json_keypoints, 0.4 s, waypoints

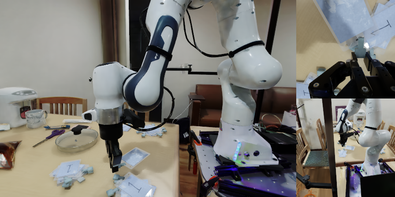R 442 184 70, -2 1 -100, -59 81 2, 21. Camera 257 609 417, 16 -96 -23, -99 -16 1
{"arm": {"points": [444.5, 183.4, 189.8, 454.1, 167.6, 69.5, 429.9, 200.6, 70.2]}}

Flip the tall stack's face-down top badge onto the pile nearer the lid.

{"arm": {"points": [413.9, 110.7, 213.5, 423.6, 109.4, 93.5, 403.3, 111.1, 93.6]}}
